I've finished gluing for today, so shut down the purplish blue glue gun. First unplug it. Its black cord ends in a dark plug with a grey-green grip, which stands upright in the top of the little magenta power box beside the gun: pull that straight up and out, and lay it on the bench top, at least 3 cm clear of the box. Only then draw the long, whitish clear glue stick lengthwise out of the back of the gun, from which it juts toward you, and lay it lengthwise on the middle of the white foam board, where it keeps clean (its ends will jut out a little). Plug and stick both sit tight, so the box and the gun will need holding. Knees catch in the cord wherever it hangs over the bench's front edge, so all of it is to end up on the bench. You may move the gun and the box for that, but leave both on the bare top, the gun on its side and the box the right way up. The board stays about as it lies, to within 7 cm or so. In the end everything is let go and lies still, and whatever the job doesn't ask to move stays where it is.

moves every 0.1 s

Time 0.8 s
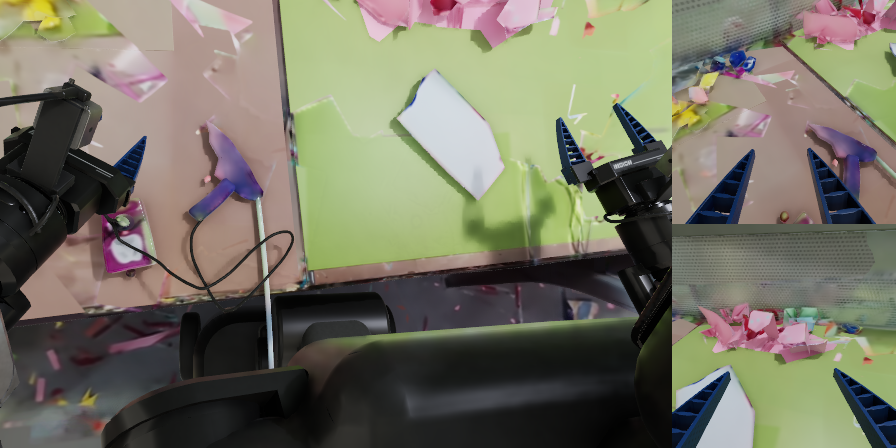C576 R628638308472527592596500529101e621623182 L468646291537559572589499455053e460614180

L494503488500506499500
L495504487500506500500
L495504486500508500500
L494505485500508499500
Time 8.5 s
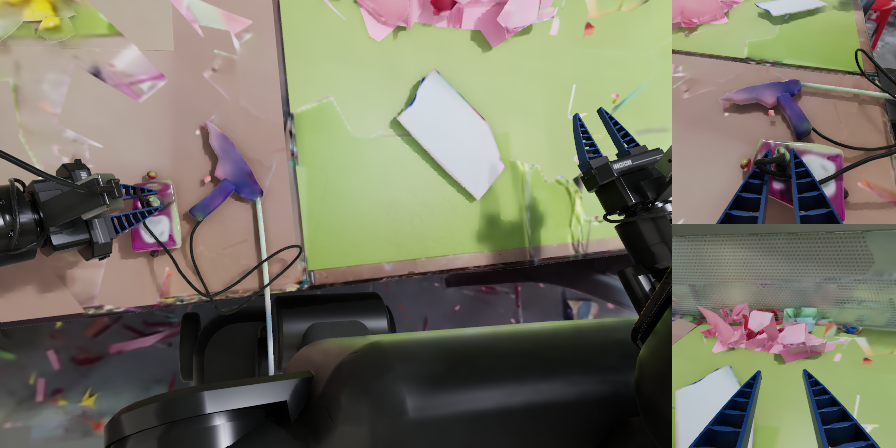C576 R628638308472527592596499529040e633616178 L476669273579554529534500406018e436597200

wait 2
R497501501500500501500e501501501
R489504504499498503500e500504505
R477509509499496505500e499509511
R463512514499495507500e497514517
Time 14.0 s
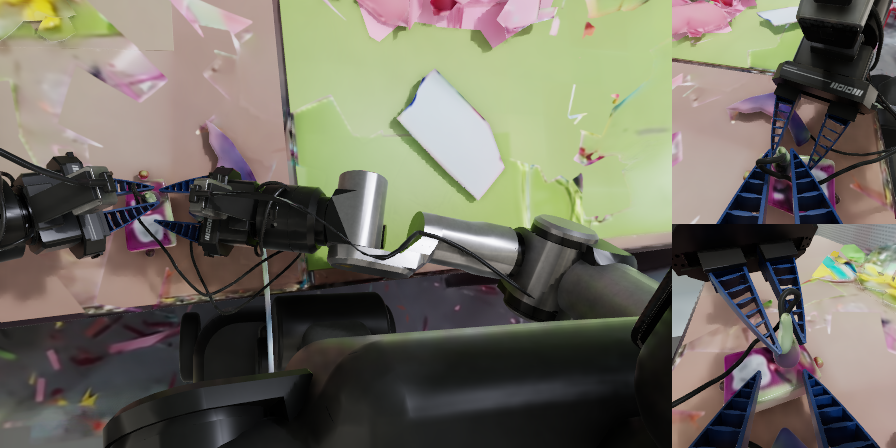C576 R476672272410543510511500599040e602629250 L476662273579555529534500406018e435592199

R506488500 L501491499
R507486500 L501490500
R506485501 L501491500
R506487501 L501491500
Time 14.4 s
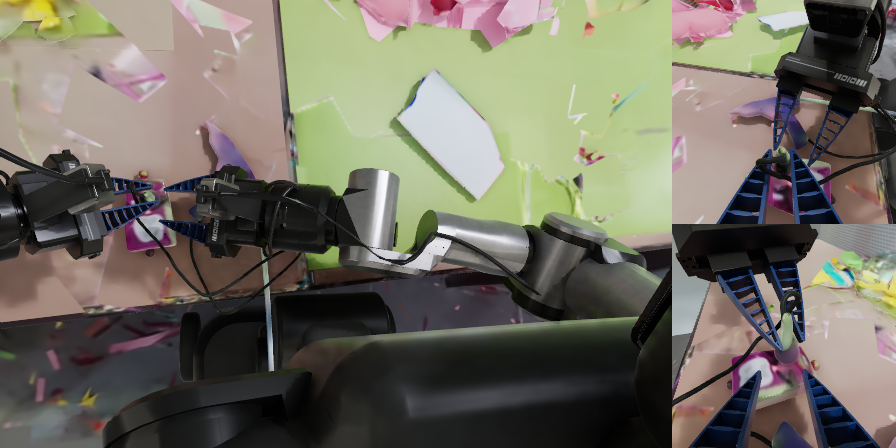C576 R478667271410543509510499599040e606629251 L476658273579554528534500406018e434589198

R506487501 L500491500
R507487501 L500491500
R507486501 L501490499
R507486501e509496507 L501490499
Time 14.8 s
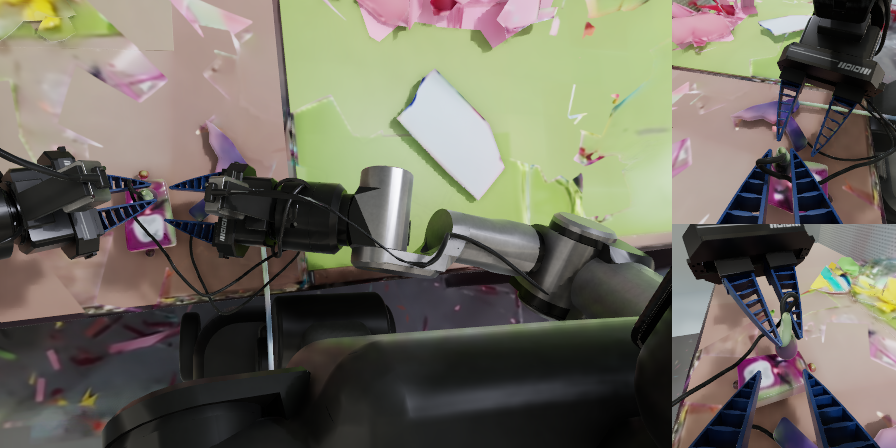C576 R481662271410543510510500599040e608629251 L476655273579554529534500406018e433587197

R507487501e509495508 L501491500
R503492500 L501495500
R501497500 L501498500
hold
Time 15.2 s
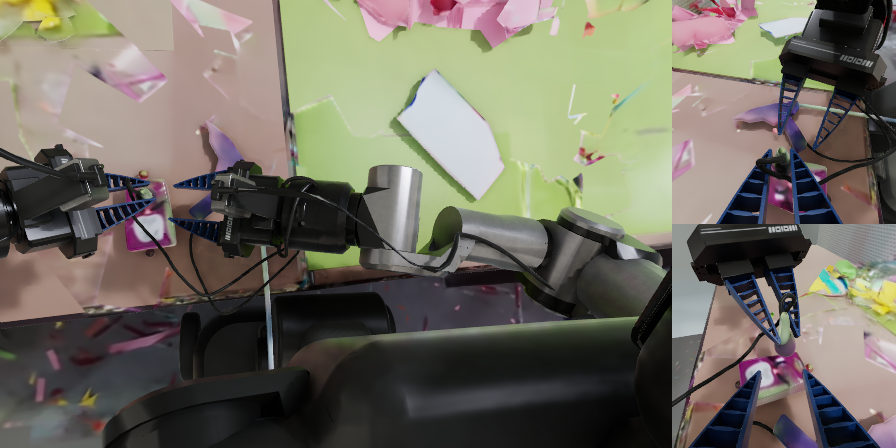C576 R482659271410543510511500599040e610628252 L476653273579554528534500406018e433586197

hold
R505499503499502499500 L498499503499499501490
R510499506498504498500 L496500506498498502490
R513499508498505498500 L494500508499498503490
R514500508498504498500 L495500508499498503490
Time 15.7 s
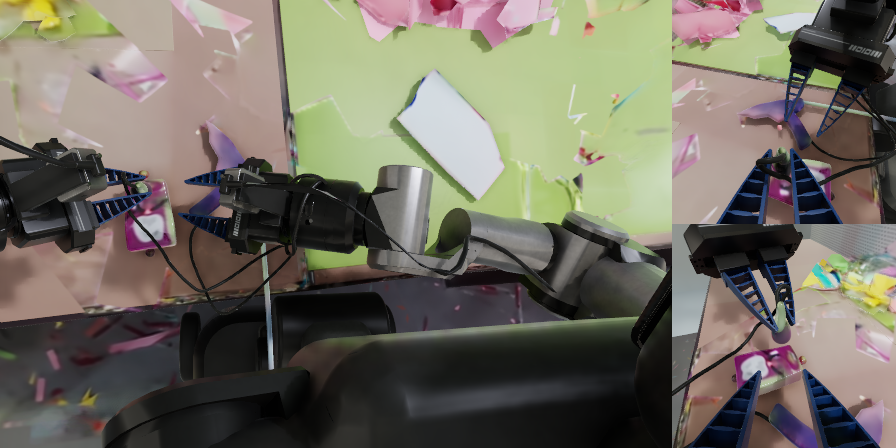C576 R486659273412546513515501599040e612628251 L474653276576557530537498407018e433584198

R514500508498504498500 L495500508498497503490
R513499508498504497500 L495499508499498503490
R512499507498504497500 L494500508499498503490
R513499508498504498500 L494500508499498502490
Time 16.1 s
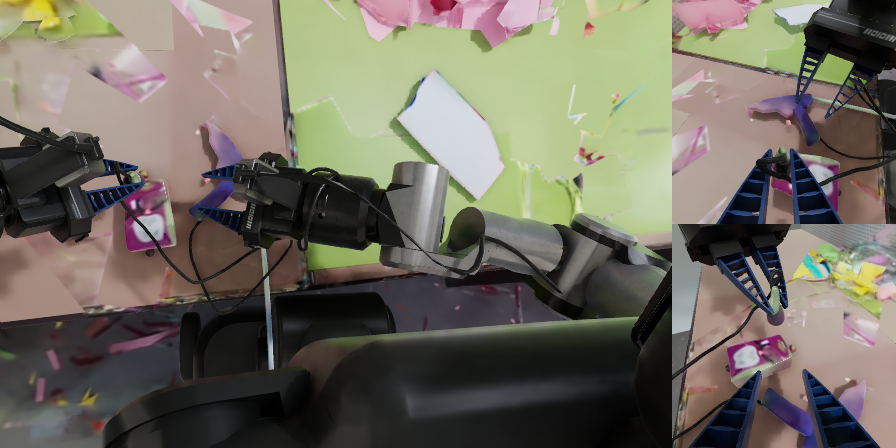C576 R491659276415550516519502598040e615628251 L472653279573561531541498409018e432582200

R514500508498505498500e509497503 L494500508498498502490
R514500509498505497500e509497504 L494501507498497503490
R513499507499503497500 L494501508499497503490
R513498508498504498500 L495501507498498503490
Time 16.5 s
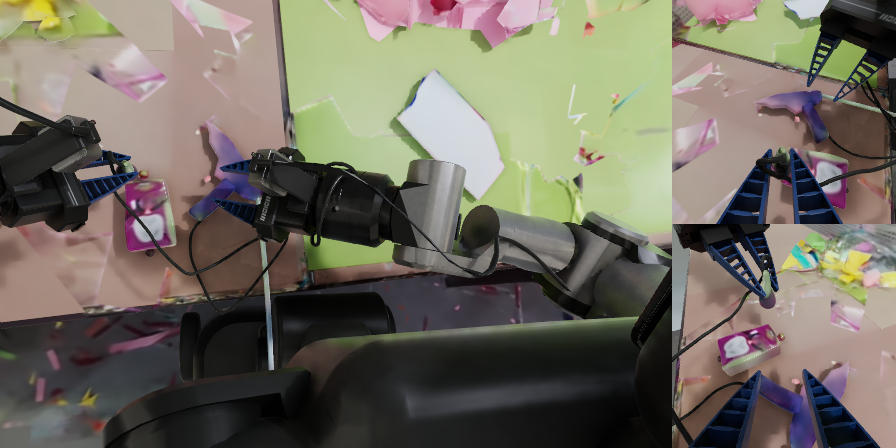C576 R497659278418553519525504597040e618628251 L469653282570564532544497410018e431581201

R513499509498504498500 L494501507498498503490
R513499508498504497500 L493501508499498503490
R509499506498503498500 L496501505
R508498505499503499500 L495501505499498502490
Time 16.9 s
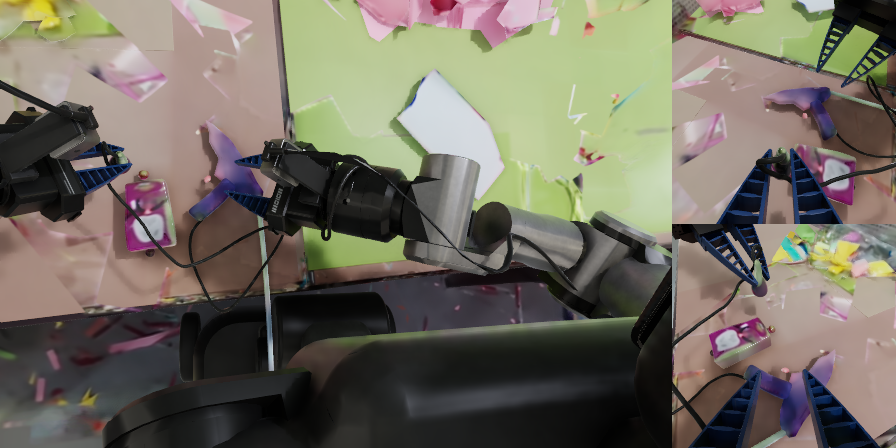C576 R501659281420557521529505596040e620627251 L468653284567567533546497412018e430579203

R512500506498504498500 L494502506498497502490
R514500507498505498500 L493502507498497503490
R514500508498505497500 L492502508498497503490
R514500507498504497500 L492502508498498503490
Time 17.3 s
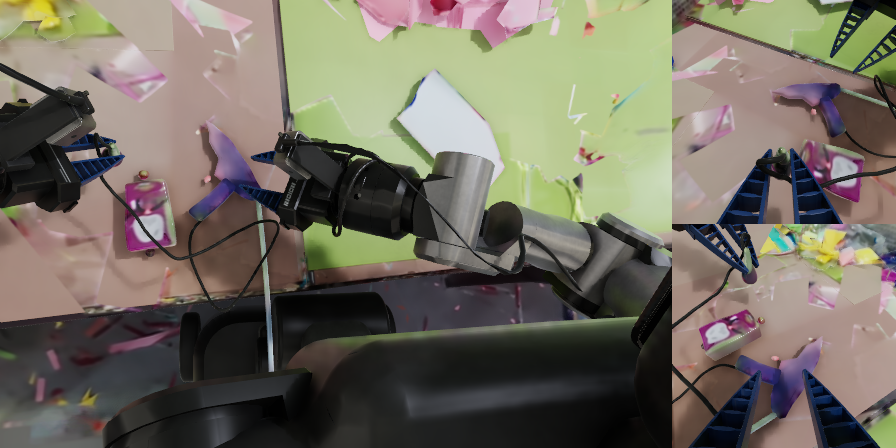C576 R506660283424561524535506594040e622627251 L465654287563570534551496414018e430577205

R514500507498504498500 L492502508498498503490
R514500508498504498500 L492502508498497503490
R513500507498504497500 L493502507499497503490
R513500507499505497500 L493502507499497503490
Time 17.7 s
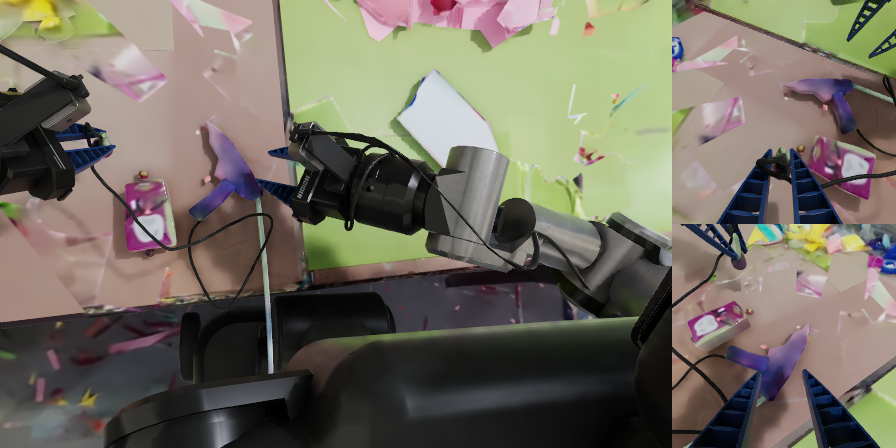C576 R512660285428564525539507592040e624626251 L462655290559573534554496416018e429576208

R514500506499505498500 L492502507498497503490
R515501506498505498500 L492502507498498503490
R515501506498505497500 L491503507498498503490e500502506
R514500506498504497500 L491503508498497503490e500502506
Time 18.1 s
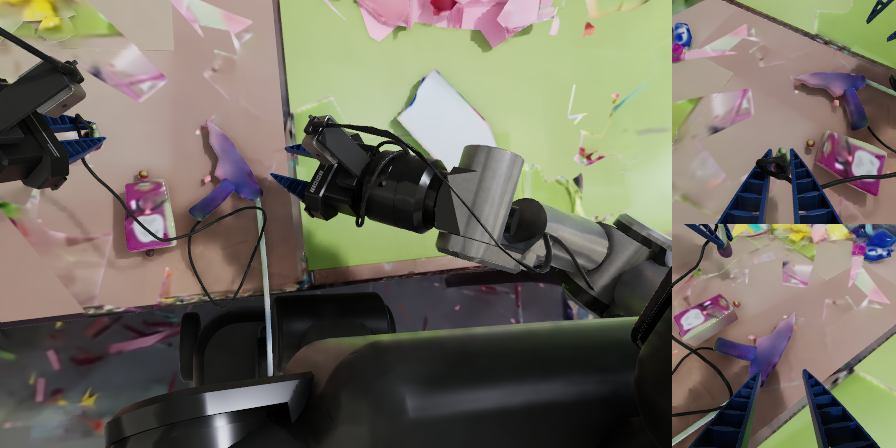C576 R517661287432568529545507589040e626626251 L459656292554577534558496419018e429575210

R514501506498504497500 L492502508498497503490
R514501506498505497500 L492502507498497503490
R512500505499504498500 L493502507499498502490
R513500505499504498500 L492503507499498503490
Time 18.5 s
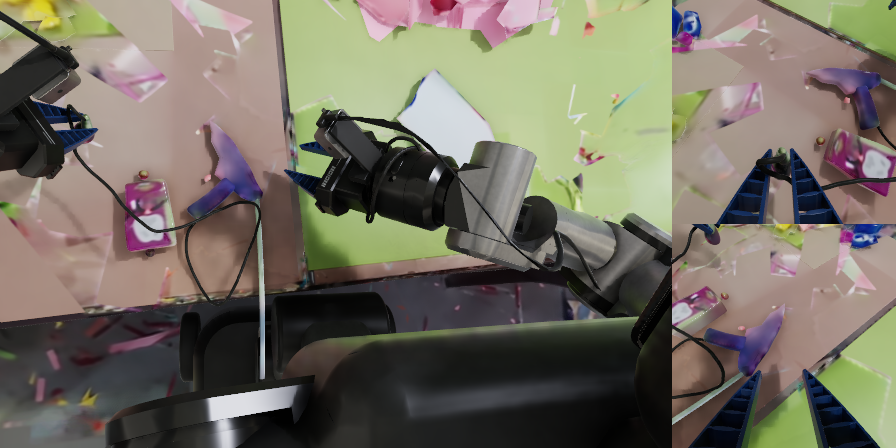C576 R523661289437572530550507587040e628625251 L456657295550580534562495421018e429574213

R515501506498505498500 L491503507498497503490
R514501505498505498500 L491503507498497503490
R515502505498505497500 L491503507498497503490
R515502505498505497500 L491503508498497503490
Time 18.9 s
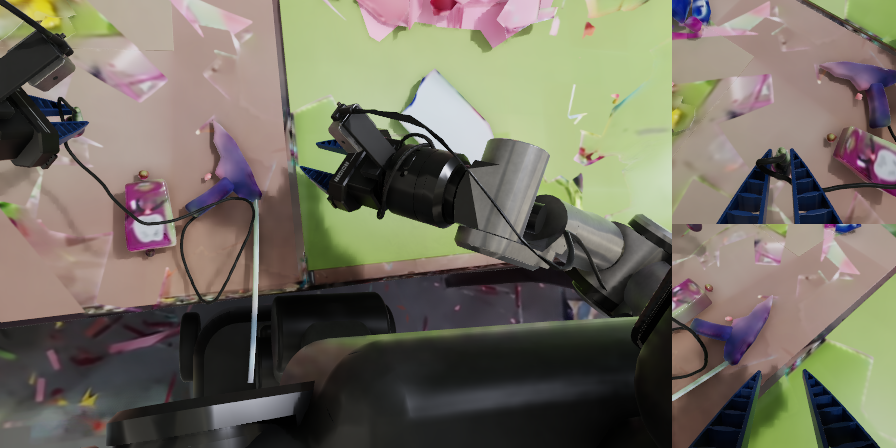C576 R528662290441574532554507584040e630624250 L453658297545582534565495424018e428574216

R514501505498505497500 L491503508498497503490
R514501504498504497500 L491503508498497503490
R512501504499504498500e508492507 L493503506499498503490
R513501505499504498500e509491508 L493503506499498503490
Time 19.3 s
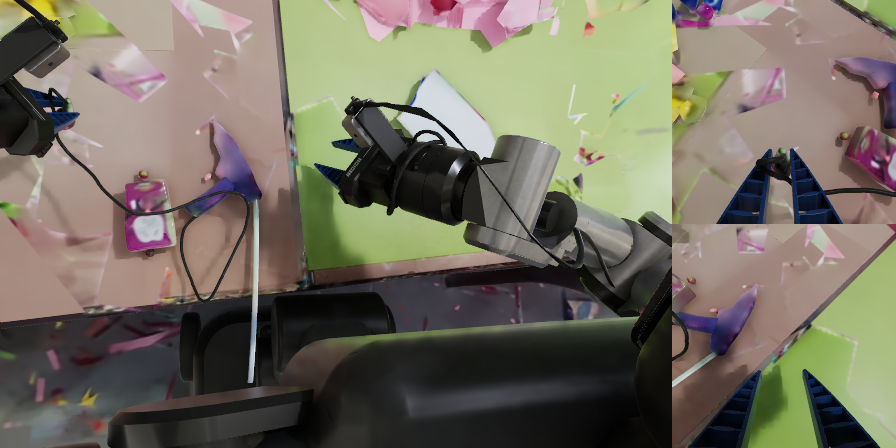C576 R534663291447578533560508580040e632623251 L449660300541585534568496427018e428574218

R513501505499503497500 L492505506498498503490
R514501504498504497500 L491505507498498503490
R514500505499505498500 L492505507498497502490
R514501505499505498500e509490508 L492505507498497502490
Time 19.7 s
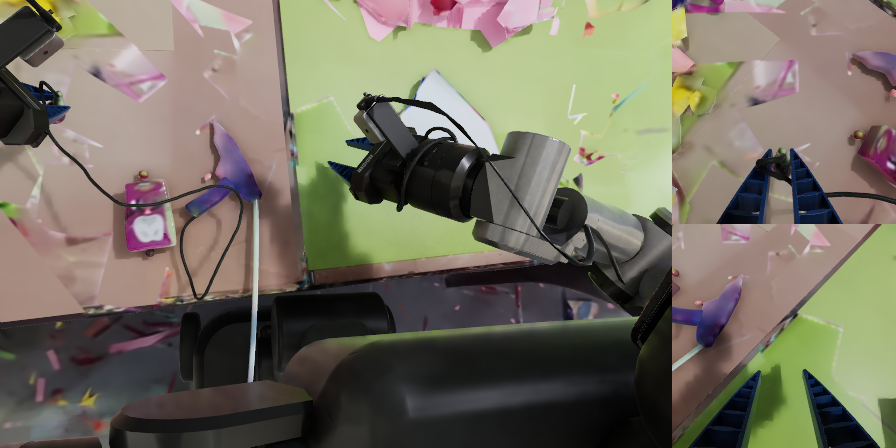C576 R540664293451581533563506577040e634621253 L446661303536587533571497430018e429575221

R515502505498505497500e509488511 L492505507498497503490
R514501505499504497500 L492505507498497503490
R511501504499503498500 L494504506499498502490
R512501503499504498500 L494506506499498502490
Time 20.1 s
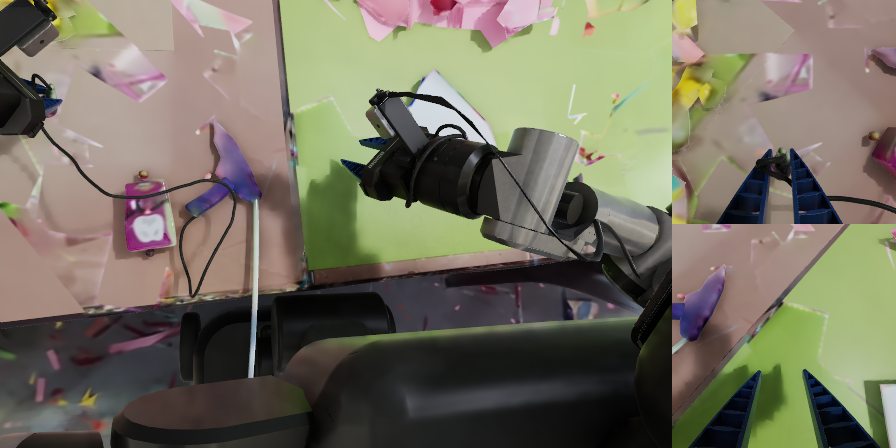C576 R546665294457584534568506573040e637618255 L442664306531590532575498433018e429577224

R514502504499505497500e508487511 L494508505498498502490
R515502505498505497500e509484513 L494508505498498502490
R515501506499503497500 L494508506499498502490
R514501505499504497500 L494508506499498502490
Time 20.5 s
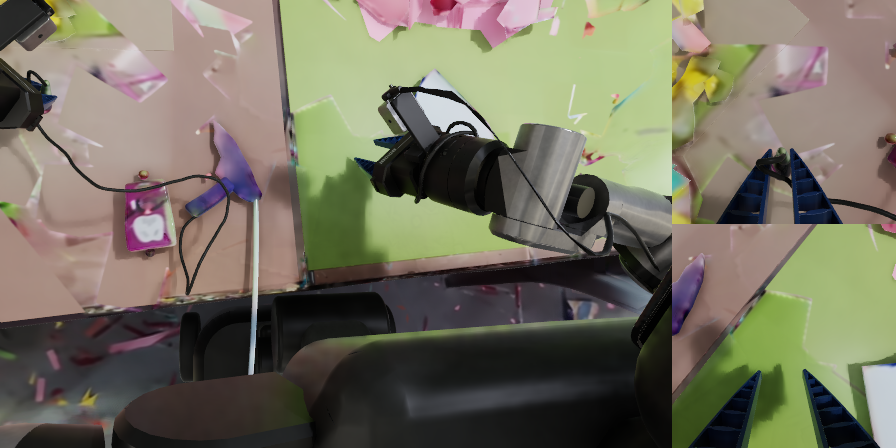C576 R551666295462586534572505570040e640614258 L440667307527591531576499436018e430580227

R513501504499504497500 L495508505498498502490
R511500504499504498500e506486510 L495507505
R510500504499504498500e507484511 L496506504499499502490
R508500504 L496505503
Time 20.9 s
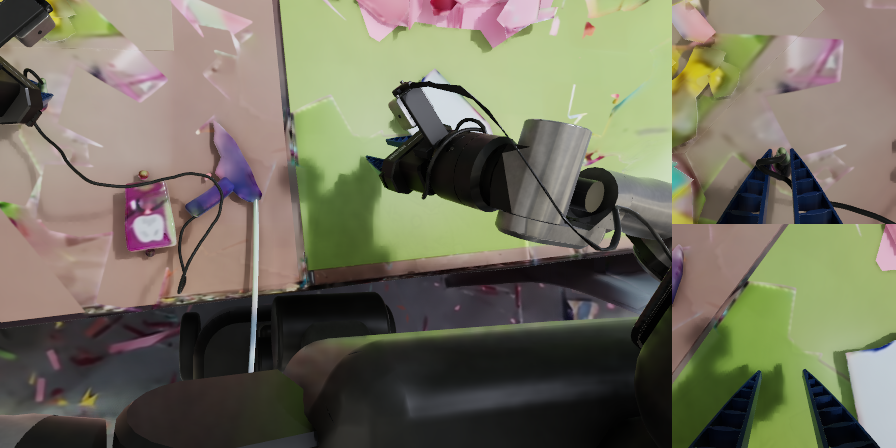C576 R556667296467588533575503566040e642610261 L438670309524592530578500438018e431582229

R507501503500502499500 L498505502
R508501503499503499500 L499507501
R507501502499503499500 L500507500
R507501503499503499500e503491506 L500506501
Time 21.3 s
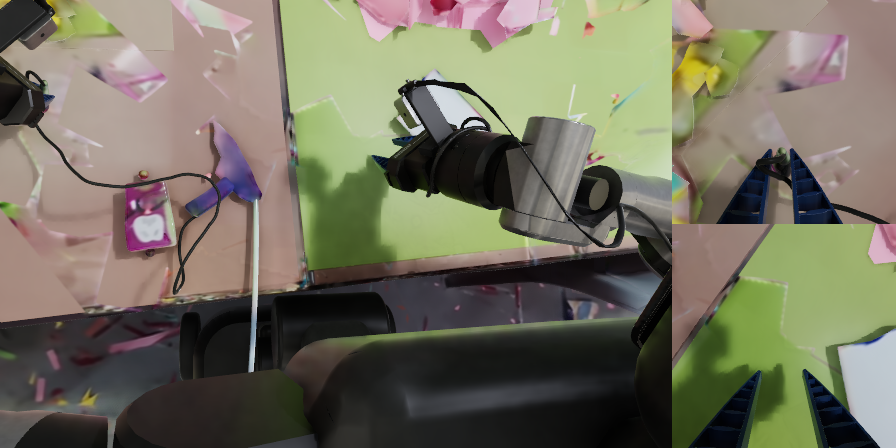C576 R559667296470589533577503564040e643609261 L437672309524593529578500438018e431584230

R506501503500503499500e503490507 L500505501
R506500504500502499500 L500505501
R505500502 L500505501
R504500503500502499500 L500505501
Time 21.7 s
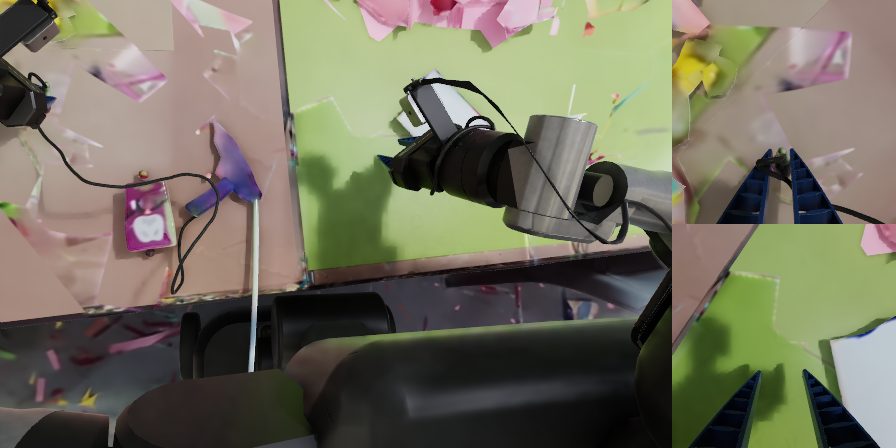C576 R561668296472590533578502562040e644606262 L437674309524593529578500438018e432585231

R504499503 L500505501
R503500502500502499500 L500505501
R503500502 L500504501
R504500502499502500500 L500504501
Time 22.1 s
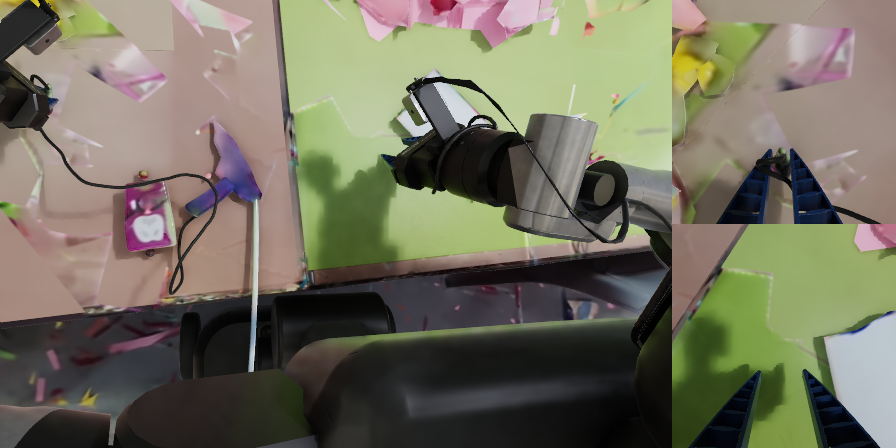C576 R563668297474591533579501561040e644606263 L437676309524593529578500438018e432586231

R504500503499502500500 L500504501
R505500504500502499500e502493504 L500505501
R505499503500502499500e501493505 L500505501
R503499502 L500503501
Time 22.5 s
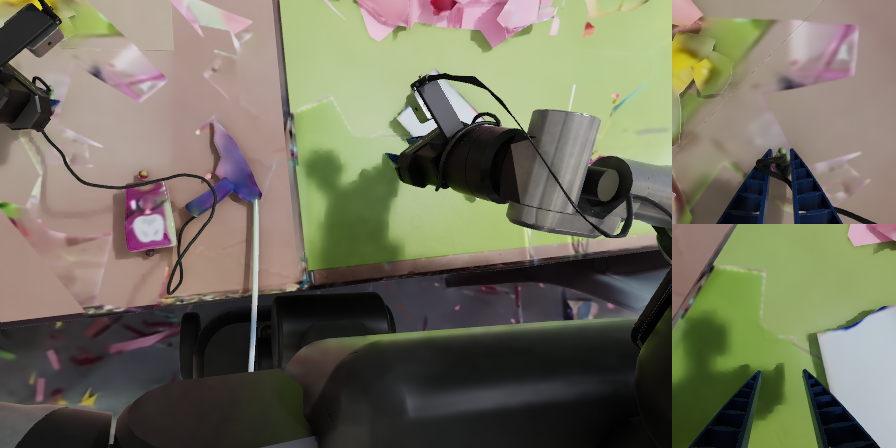C576 R565668297476592532580500559040e645604263 L437677309524593529578500438018e433587231

hold
hold
hold
hold
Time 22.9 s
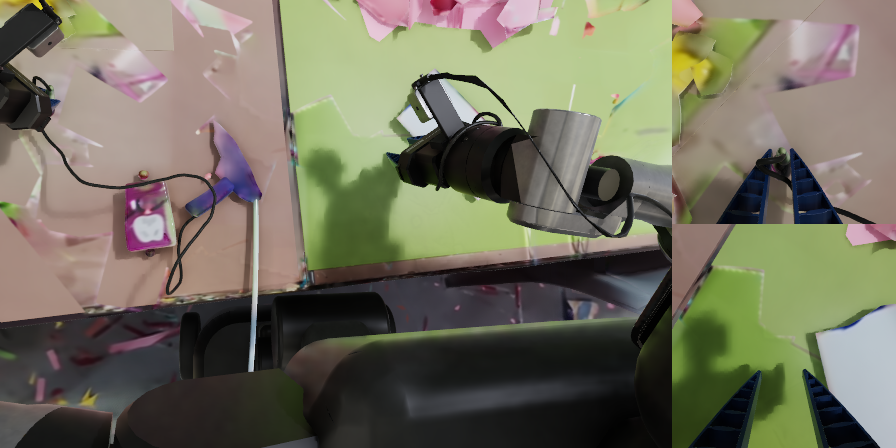C576 R565668297476592532581500559040e645604263 L437677310524593529578500438018e433587231

hold
hold
L500500500500499500535
L500500500500499500535
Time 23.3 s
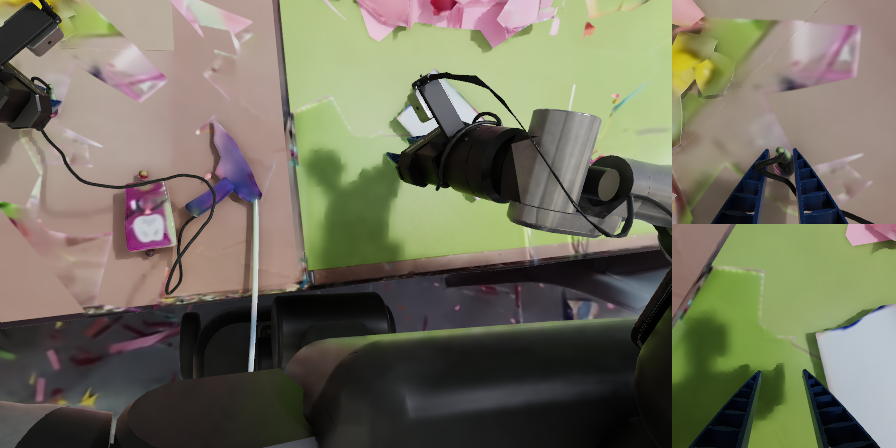C576 R565668298476592532581500559040e645604263 L437677310523593530579500438024e433588231

L500501499499500500528
L500501499499500500508
hold
hold
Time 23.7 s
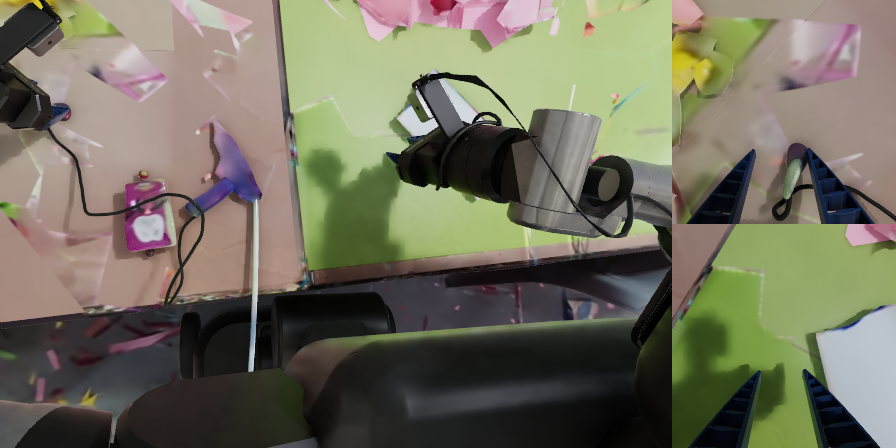C576 R565668298476591533581500559040e645604263 L437678310523593529579500438051e433588232

hold
L500494499
L499488499
L498485499
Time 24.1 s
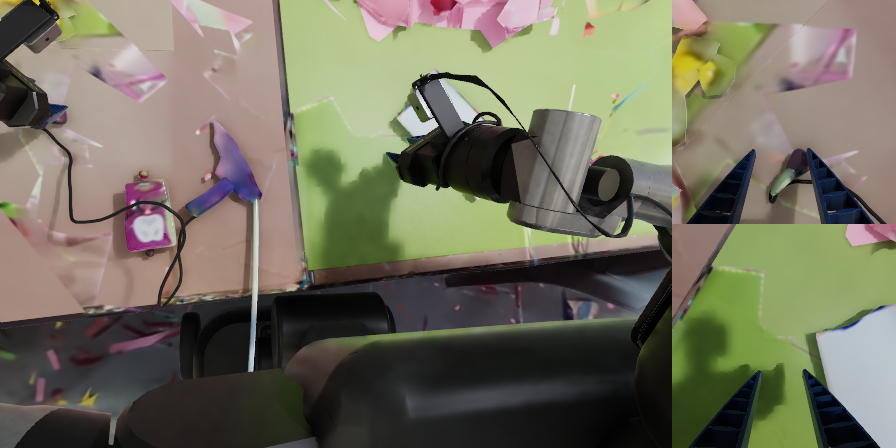C576 R565668298476591533581500559040e645604263 L437675310523593529579500438051e432586231

L499485499
L499485498
L499485498
L499487498
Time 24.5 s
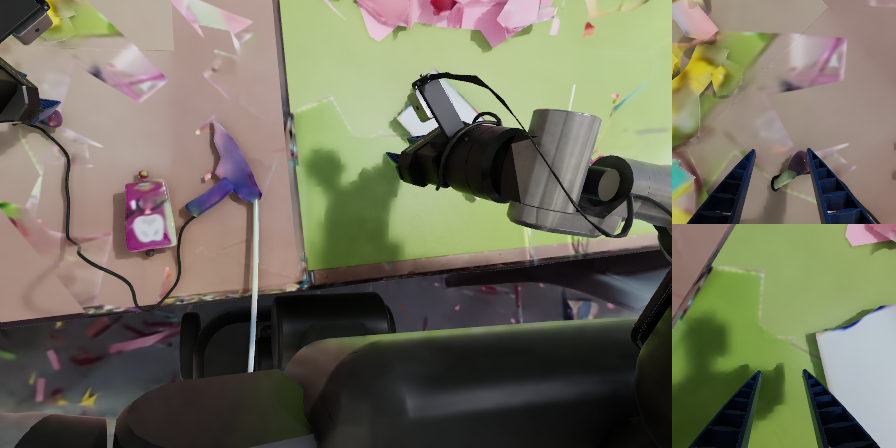C576 R565668298476591533581500559040e645604263 L437669309523593529579500438051e431582230

L499487499
L499486499
L499485499
L499485499
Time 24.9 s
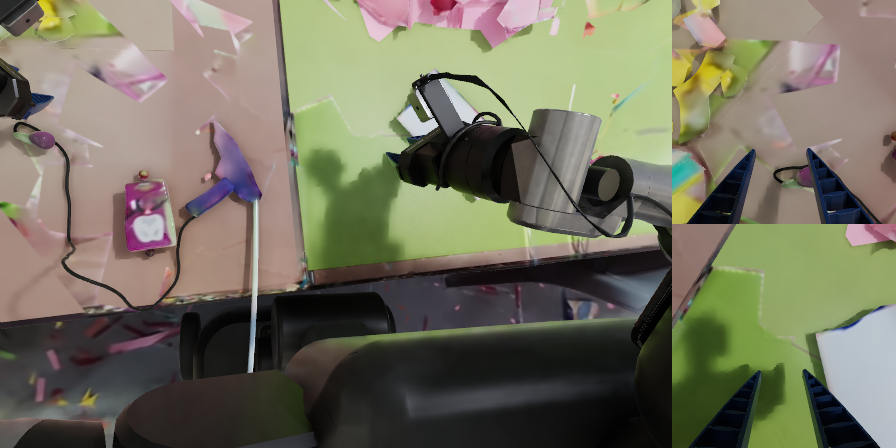C576 R565668298476591533581500559040e645604263 L436663309523593529579500438051e430578229

L499485498
L499485498
L499488499
L499493500
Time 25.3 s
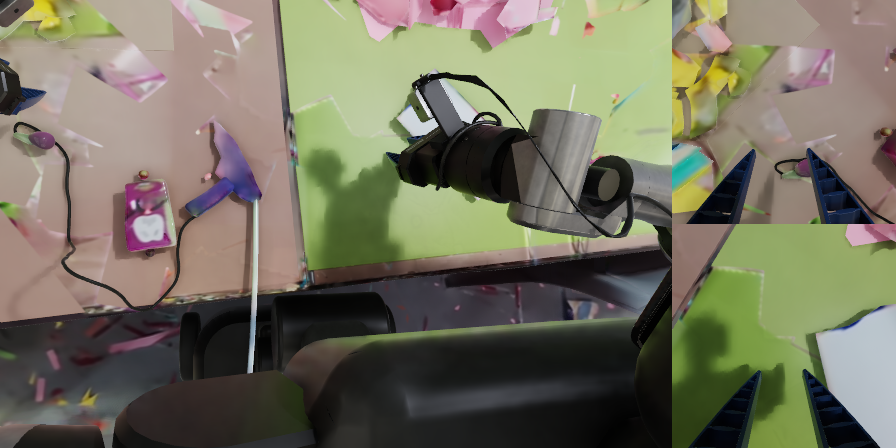C576 R565668298476591533581500559040e645604263 L436659308523593529579500438051e430575228

L500498500
L500499500
hold
L502500499e500499499
L509505496499501502500e500499499
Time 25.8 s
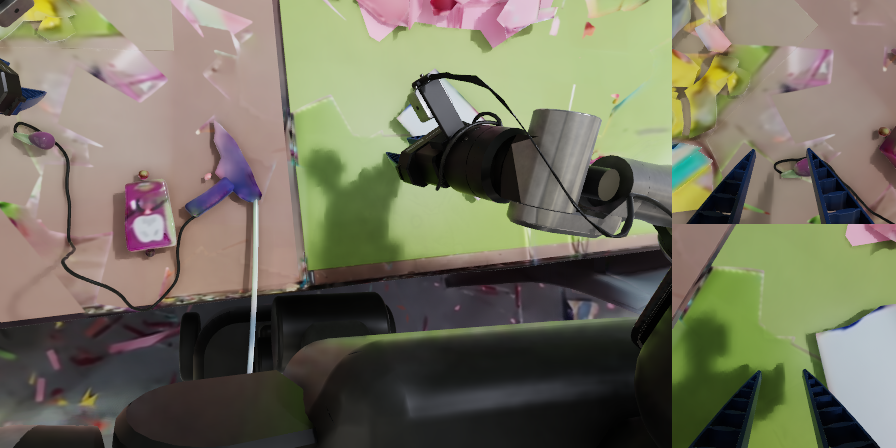C576 R565668298476591533581500559040e645604263 L437658308523593529579500438051e429574228

L518511493497502503500e500500500
L528515489496504504500e500500501
L536516488497505505500e500500501
L544516485498507504500e500501501
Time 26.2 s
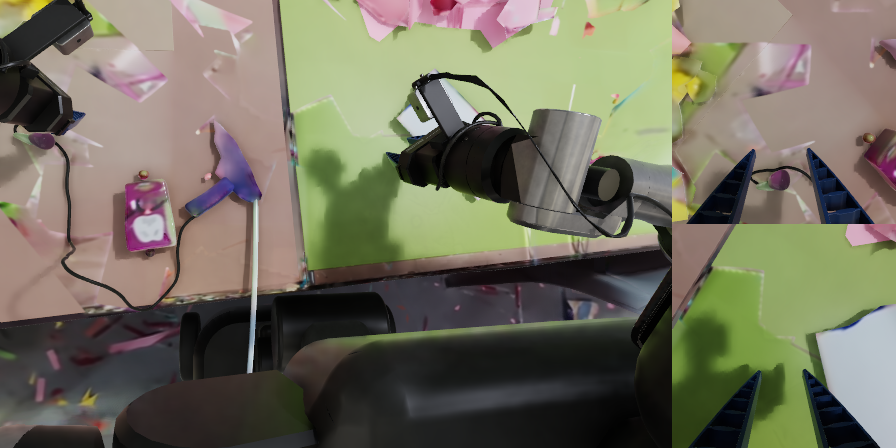C576 R565668298476591533581500559040e645604263 L449665303518595524576502435051e430574228

L551515482499507503500e500501501
L556512480500507502500e500501502
L561508478502508499500e500500502
L562504477503508497500e500500501
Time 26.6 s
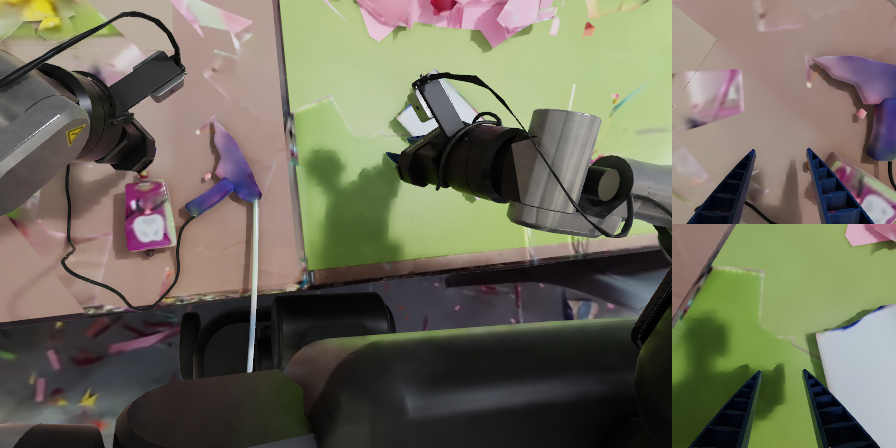C576 R565668298476591533581500559040e645604263 L469669296518596523570504429051e430575228

L560500474502507496500e500501501
L556496475502506494500e500501501
L549493478503505494500e500500500
L537493482502504495500e500500500
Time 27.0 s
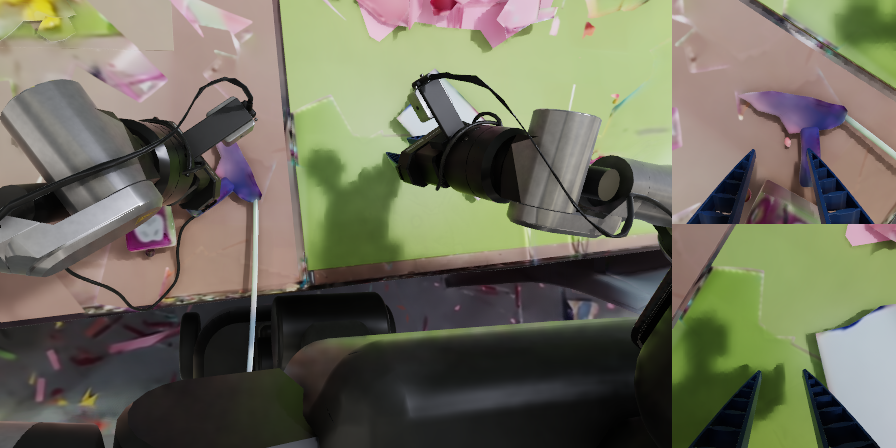C576 R565668298476591533581500559040e645604263 L492667285528593525565501424051e430575229

L522495488501503497500e500500500
L508498496e500499500
L502500499
hold
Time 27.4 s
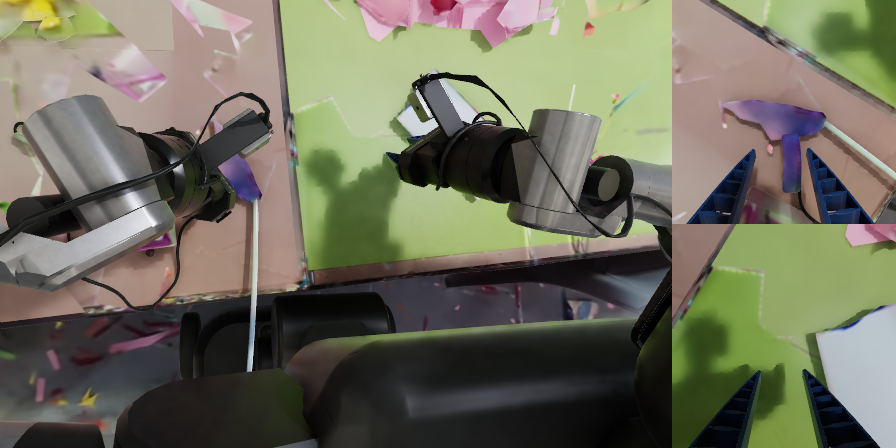C576 R565668298476591533581500559040e645604263 L496667282530592525563500423051e430575229

hold
hold
L499504496501501499500
L497508492501501498500
L495511487500501498500
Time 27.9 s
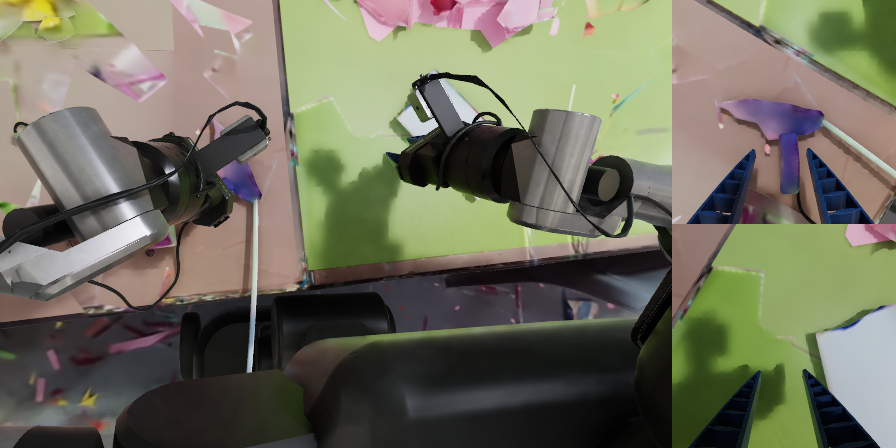C576 R565668298476591533581500559040e645604263 L496668281532591526562500422051e429574227

L494511488501501499500
L494512488501500499500
L496509490
L497511494
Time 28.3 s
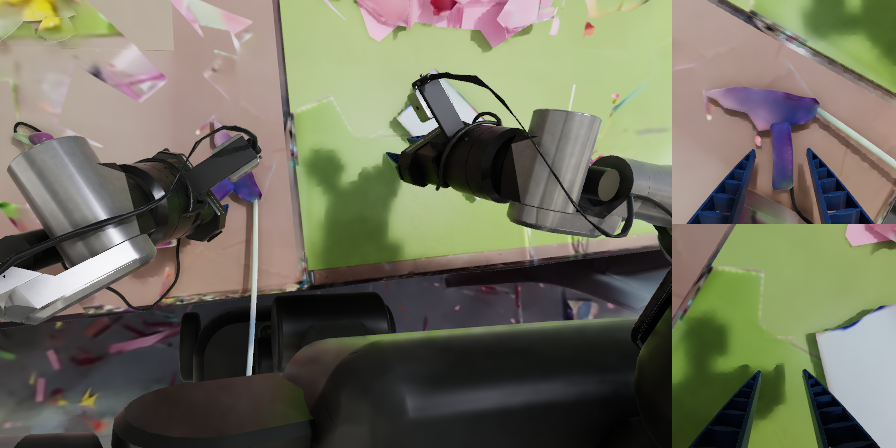C576 R565668298476591533581500559040e645604263 L494672277534590527562500421051e429574224

L498513498
L499516497500500499500
L499516497
L498516496
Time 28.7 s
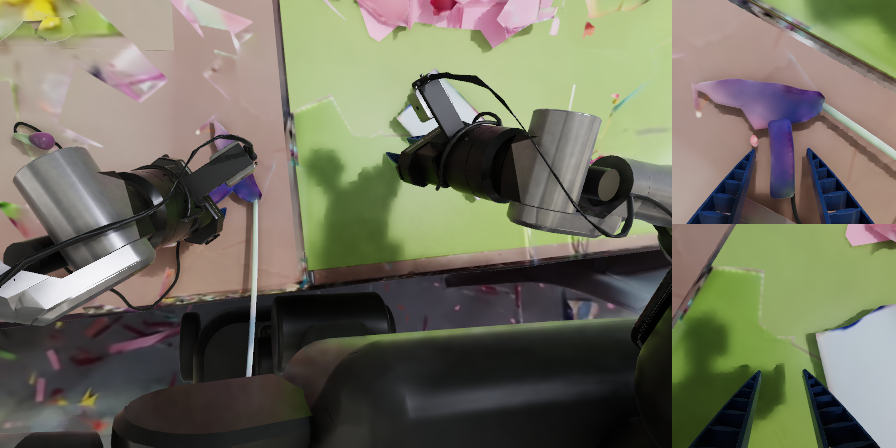C576 R565668298476591533581500559040e645604263 L494678277534590527562500421051e429577223

L499511498
L499506498500500500460
L500502499500500500460
L500501499500500500462
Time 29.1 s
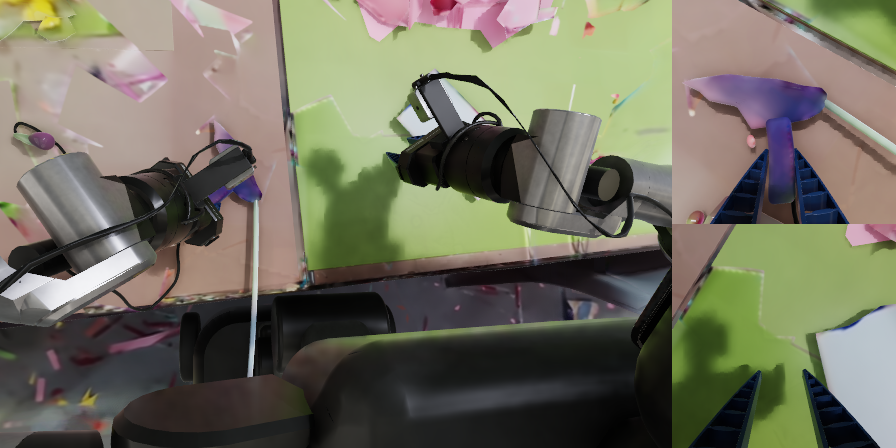C576 R565668298476591533581500559040e645604263 L494679277535590527561500421025e429579223

L500501499500500500476
L499501499499500500476
L500501499499500500476
R498500500 L500499506
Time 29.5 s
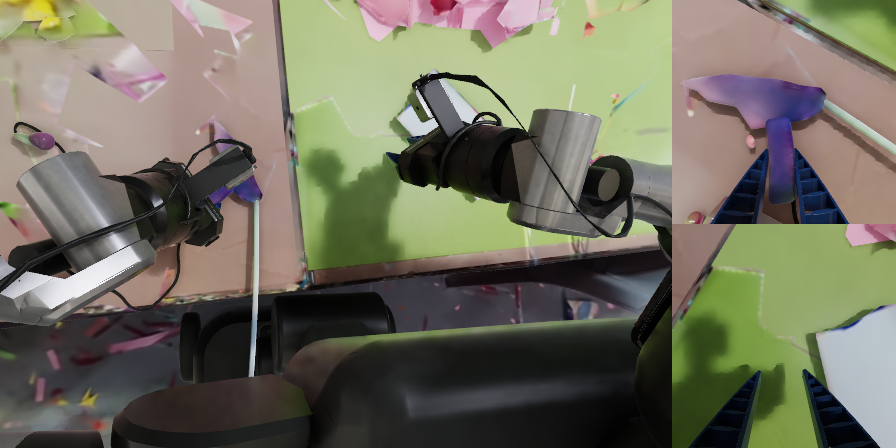C576 R565668298476591533581500559040e645604264 L494679277535590527561500421024e429579223

R497500500 L501497511500499500490
R496501499 L501495515
R495501498 L502494516
R495501498 L502493518501499500490
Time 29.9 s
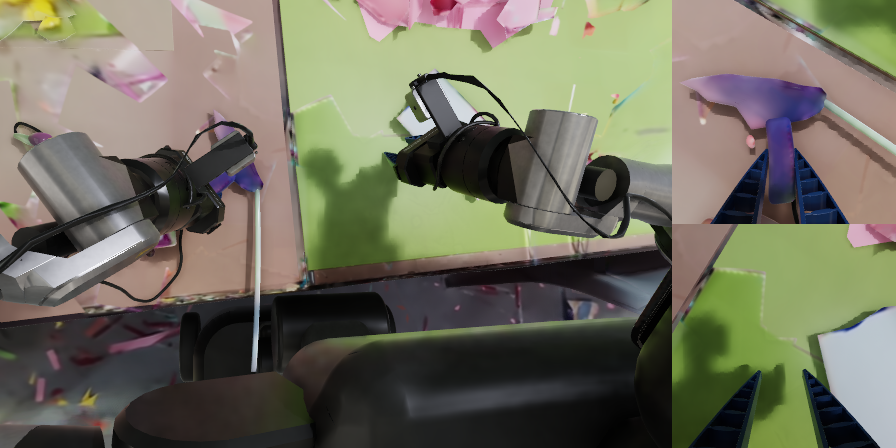C576 R564668298476591533581500559040e644605264 L494679281534590527562499422024e430581226

R495500499 L503493518
R496500499 L503494514
R496500499 L504495514501498500490
R495501499 L504497515501496500490
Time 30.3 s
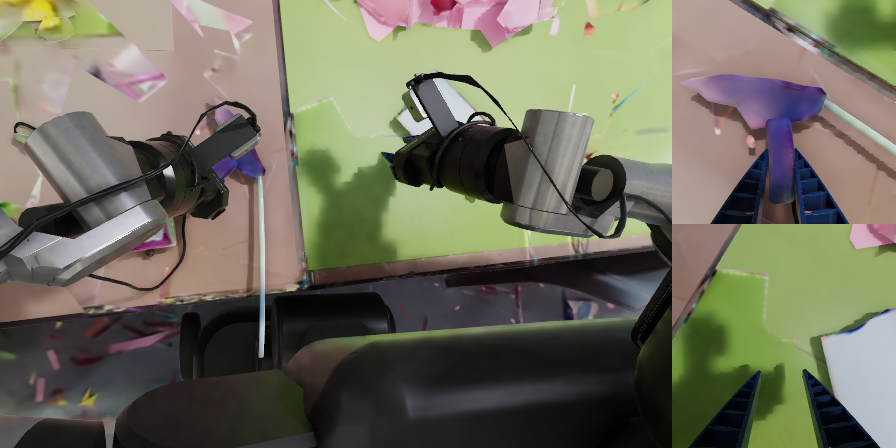C576 R563668298476591533581500559040e643605264 L495677285533590527564500423024e431582228

R495500499 L506496518501495499490
R495500498 L505497517501495500490
R496500498 L506497517501496500490
R496501498e497498504 L506497517501497499490
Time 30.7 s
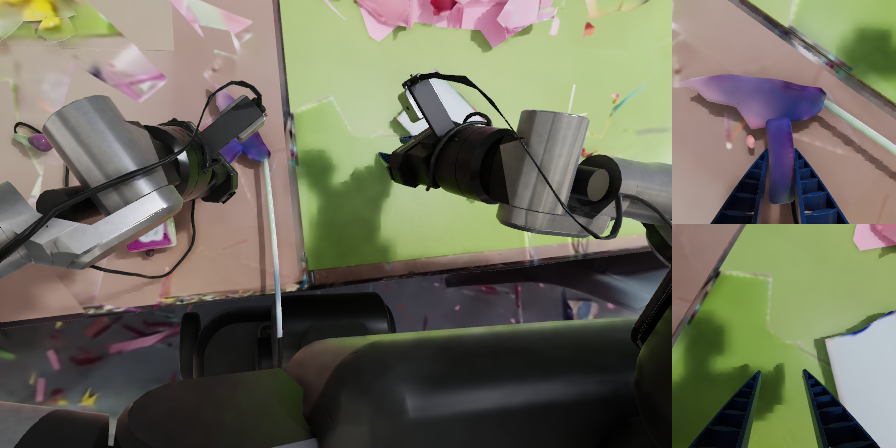C576 R562668297476591533581500559040e642605265 L497677291531590530570500428024e432587231

R496501499 L506496518501496499490
R495500500 L506496517501495500490
R495500499 L507496517501495500490
R494500498 L508497517501494500490
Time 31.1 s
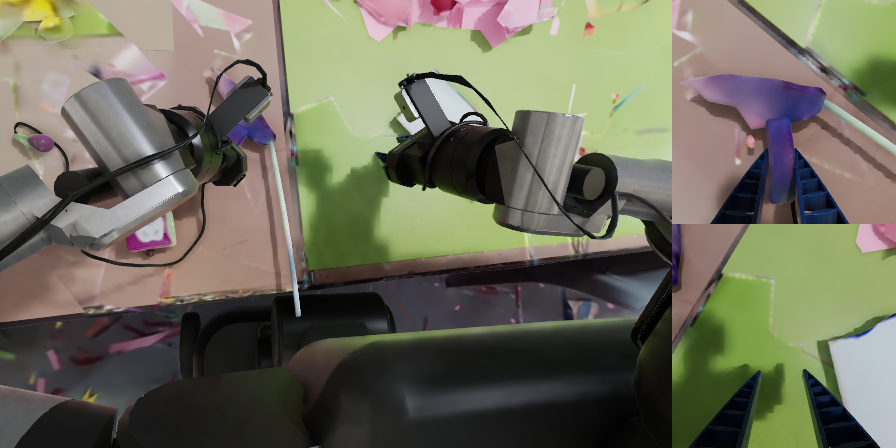C576 R561668297476591533581500559040e640605266 L499677297528590532575500434024e435591234

R494500498 L508497517501494500490
R494500498 L509497516501494499490
R495501498 L509497516501493499490
R495501499 L508497514501494500490
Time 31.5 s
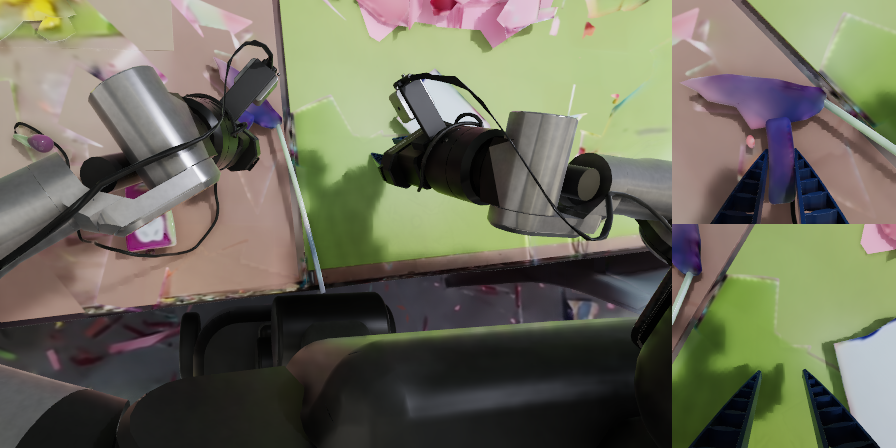C576 R559668297476591533581500559040e639606267 L502677302525590535581500442024e438597237

R494500499 L509497514501494500490
R493500498 L510498514500492499490
R493500498500499500500 L512498514500491499490
R493500498 L511497514501491500490
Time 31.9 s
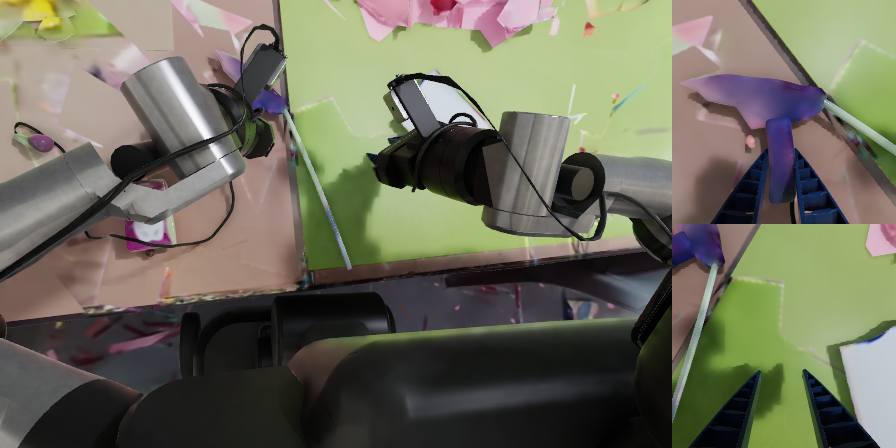C576 R557668297476591533581500559040e637606268 L506677307520590538588500453024e442602241

R495500499 L509497510501495500490
R495501498 L509498508501495500490
R494501498 L508499509501493500490
R494500498 L510499509500494499490
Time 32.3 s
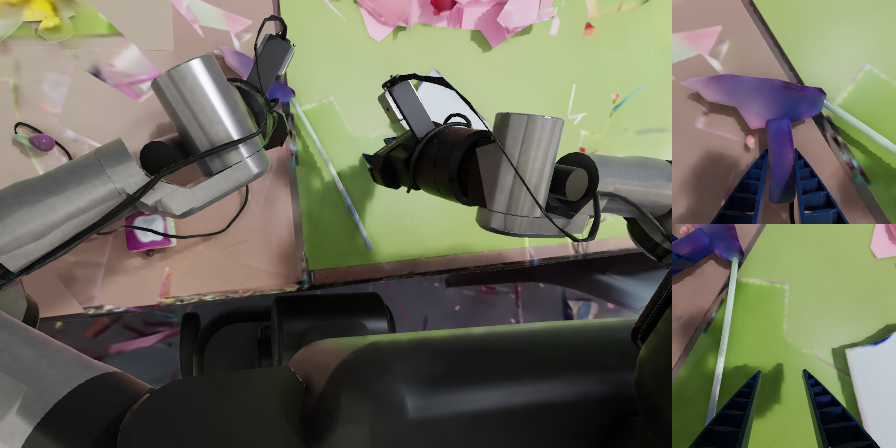C576 R555668297476591533581500559040e635607268 L509677310517590540592500461024e446606244

R494500499 L509499508500494500490
R495500499 L508499507501494500490
R495500498 L508499506501495500490
R497500498 L506500506500497500490e505500509
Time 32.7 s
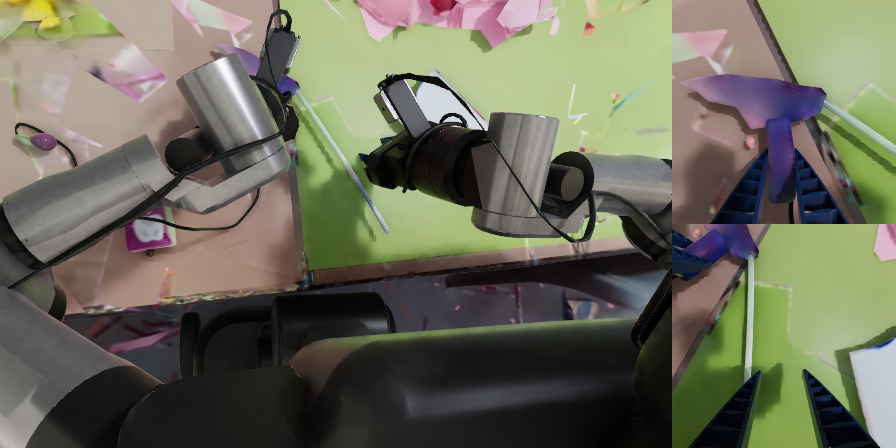C576 R554668296476591533581500559040e634607269 L511677312513590542595500469024e450609246

R498501499 L506500505500498499490e504498509
L505501505
L505501504500499500490
R498500499 L506500504
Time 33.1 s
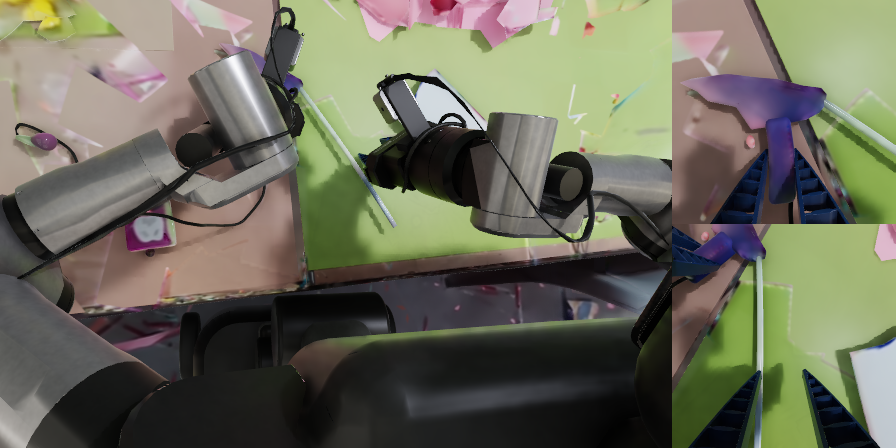C576 R554669296476591533581500559040e634607269 L514678313512590541596500472024e452609248

L505500504501499500490
L504501504501498500490
L504501503
L504501504500499500490
